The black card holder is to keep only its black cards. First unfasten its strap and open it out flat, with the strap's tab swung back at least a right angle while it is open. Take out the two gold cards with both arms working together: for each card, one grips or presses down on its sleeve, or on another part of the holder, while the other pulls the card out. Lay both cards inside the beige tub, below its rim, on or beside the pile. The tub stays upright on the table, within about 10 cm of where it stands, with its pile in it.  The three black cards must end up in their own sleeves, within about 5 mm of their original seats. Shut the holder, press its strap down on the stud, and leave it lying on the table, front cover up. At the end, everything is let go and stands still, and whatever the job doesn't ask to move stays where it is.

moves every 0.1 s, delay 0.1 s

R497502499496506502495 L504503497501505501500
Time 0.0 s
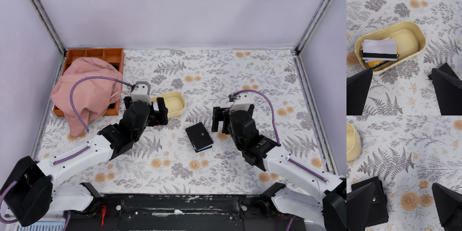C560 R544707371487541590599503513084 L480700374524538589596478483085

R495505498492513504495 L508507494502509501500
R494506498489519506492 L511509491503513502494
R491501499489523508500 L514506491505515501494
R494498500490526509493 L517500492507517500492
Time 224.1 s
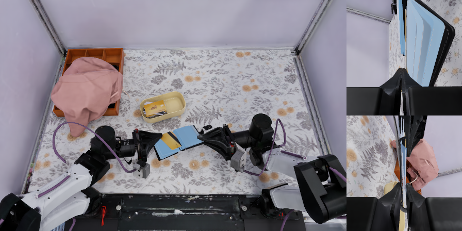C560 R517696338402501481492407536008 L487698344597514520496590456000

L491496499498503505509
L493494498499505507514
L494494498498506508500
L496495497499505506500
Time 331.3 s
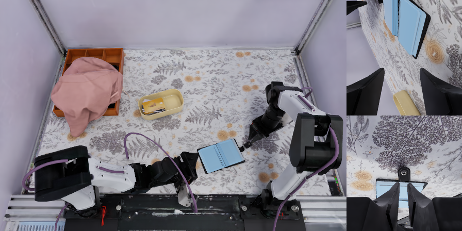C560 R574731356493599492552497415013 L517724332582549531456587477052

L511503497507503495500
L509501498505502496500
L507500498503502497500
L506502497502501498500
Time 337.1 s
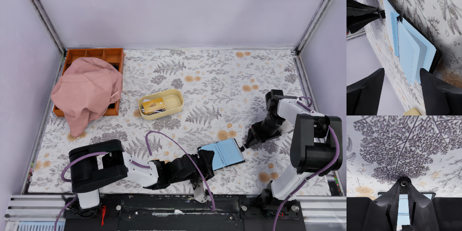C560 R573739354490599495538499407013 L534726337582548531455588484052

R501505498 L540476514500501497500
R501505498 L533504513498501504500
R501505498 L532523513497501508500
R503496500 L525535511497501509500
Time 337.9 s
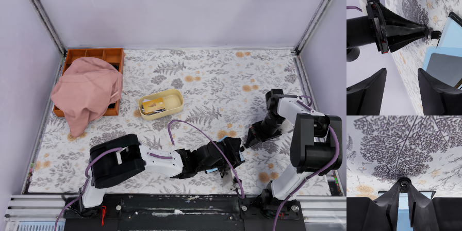C560 R573737355490599494538498407013 L555717344586540531462592486039

R521478508 L490528498498501503480
R521487504498497504500 L488532498498501503475
R518493502495496510500 L487536497498501504487
R512498502495496513500 L488537497498501504494
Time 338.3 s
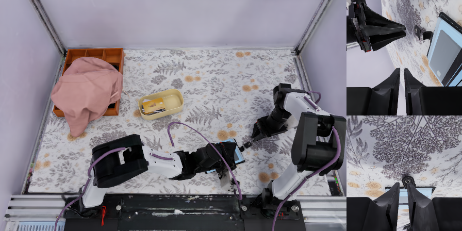C560 R578734358489599494535498406013 L553721344586540531462591486004

R505498502497495513500 L490535498498500503500
R500494501499495511500 L492530498498500503500
R497493502501495507500 L493526498498500503500
R497494504502496505500 L492523499498500503500
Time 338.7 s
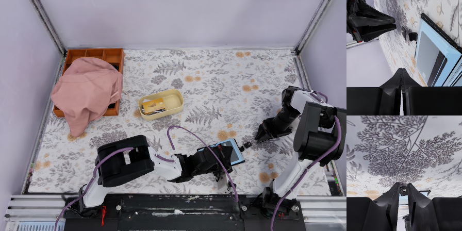C560 R581737357479597487535495406013 L552726343586541531461591486000

R497496503502496503500 L492522498498500503500
R499498503502497502500 L492523498498500503500
R500497504503497502500 L491526498498500504500
R500496503503497502500 L491528498498500504500
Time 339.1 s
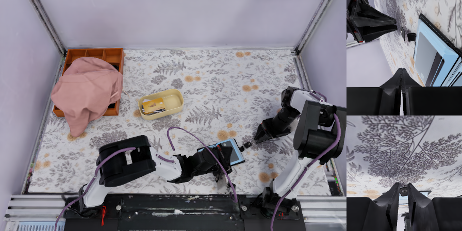C560 R581738357477596487536496407013 L552727343586540531462592486000

R500495502502497502500 L491527498498500504500
R499494501502497502500 L492524498498500504500
R499494500501498501500 L492521498498500504500
R500494500502498501500 L493518498498500504500
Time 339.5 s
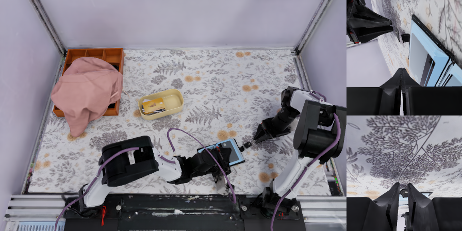C560 R581738358477597488537497407013 L551730343586540531462591486000

R500494500 L493518498498500504500
R500494500 L492519498498500504500
R499494500 L493518499498500504500
R500495501 L495513499498500503500
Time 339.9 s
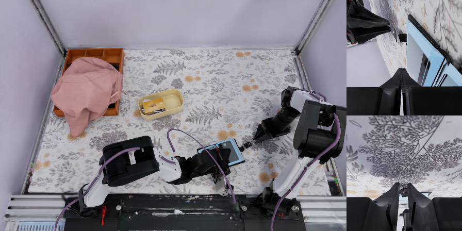C560 R580738358476596488538498408013 L551732343585542531461591486000

R500495501 L498505499
R501495501
R500496501
R501497502
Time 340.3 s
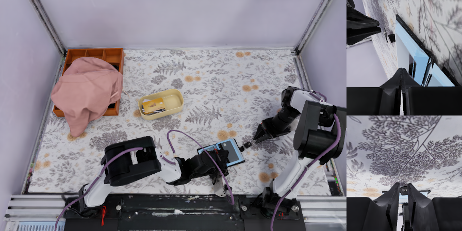C560 R580737357476596488539498408013 L550734343585544530459590485000

hold
hold
hold
hold
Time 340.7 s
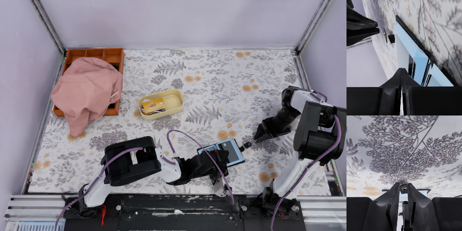C560 R580737357476596488539498408013 L550734343585544530459590485000

hold
hold
hold
hold
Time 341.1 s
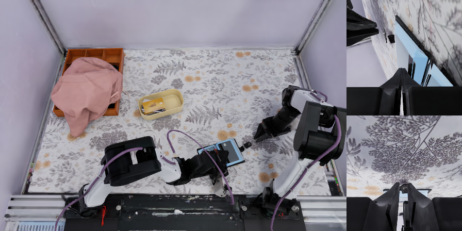C560 R580737358476597489539499408013 L550735343585544530459590485000

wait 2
R500494500 L498491500
R501487500 L495483500
R496484498500500497500 L486479496
R492483495502500494500 L478475494
R485486491504500489500 L471475490501501498514
R479490489505500485500 L467478488501501499506
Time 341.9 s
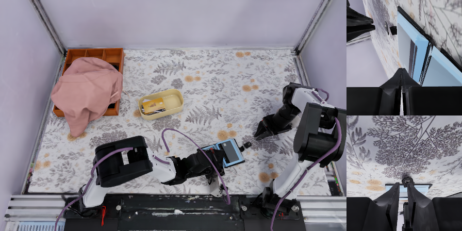C560 R580732359478597491539500408013 L544731342584545530458589484000

R481502487502501486500 L465482487501501499525
R489512490501502489500 L465484487501500498517
R499515495500504492500 L466486486501501498539
R503513497500504494500 L469488486501501498525
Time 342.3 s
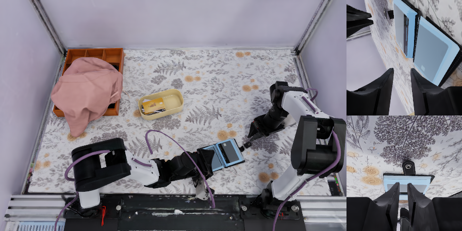C560 R573730356487599494541500409013 L531727338584546530457589484029

R503508499501502495500 L481487489501501497517
R502512499501501496500 L488494491501501497500
R502515498500501496500 L493502493501501497500
R502517497500501496500 L493508494
